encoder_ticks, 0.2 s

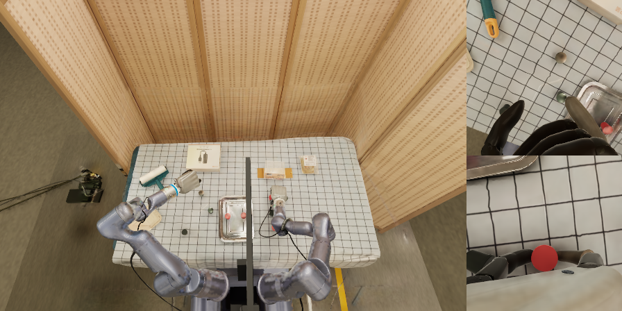R joints 51 -102 24 -79 -10 64 -57, 463 -159 17, 4 34 -94, 99 -12 0, 23, tips -1 97 113, -16 119 140, -25 79 102, -36 78 79, -53 79 71. L joints -71 -39 22 -100 95 56 28, 441 263 260, 8 4 -100, 47 -88 0, 42, tips 36 90 118, 61 124 135, 54 76 86, 61 79 67, 72 81 52. Camera -83 13 1416, 50 3 -86, 3 -100 -2
2631,889,2318,1153,1934,2774,1402,23,-1,97,113,-16,119,140,-25,79,102,-36,78,79,-53,79,71,1239,1609,2299,905,3134,2681,2364,42,36,90,118,61,124,135,54,76,86,61,79,67,72,81,52

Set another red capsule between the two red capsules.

2633,902,2322,1130,1942,2783,1395,11,-1,97,113,-16,119,140,-25,79,102,-36,78,79,-53,79,71,1239,1609,2299,905,3134,2681,2364,48,35,90,118,61,123,135,54,76,86,61,79,67,72,81,52
